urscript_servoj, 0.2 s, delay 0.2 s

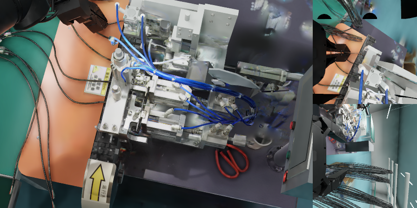R joints 74 -8 -4 -145 -6 -10 3, 271 -235 224, 96 13 -25, 13 -99 0, 108. L joints 101 132 68 -51 56 21 -39, 563 393 18, 25 -22 -94, -75 -66 -5, 3. Camera 164 41 1114, 25 13 -96, 46 -89 0
servoj([1.2970, -0.1395, -0.0777, -2.5371, -0.1100, -0.1797, 0.0514]) # right
rq_move(0) # right
servoj([1.7625, 2.3048, 1.1794, -0.8950, 0.9823, 0.3627, -0.6784]) # left
rq_move(248) # left

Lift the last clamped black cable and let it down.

servoj([1.7218, 2.2716, 1.1776, -0.9677, 0.9784, 0.4060, -0.6685]) # left
rq_move(255) # left
